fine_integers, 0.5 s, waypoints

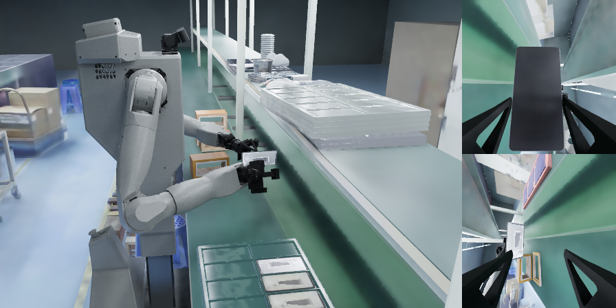R 467 -113 188, 58 71 -40, -1 -48 -88, 90. L 481 138 187, 54 -82 -18, -5 -25 97, 85. Camera 89 -1682 882, 14 93 -34, 99 -15 0
46696,-11256,18787,-19969,3852,-6308,8952,48052,13754,18664,17519,3551,5452,8483

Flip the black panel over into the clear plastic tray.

46857,-3529,20261,-17791,4380,-5681,8998,45783,7392,20227,15360,4699,4811,7517
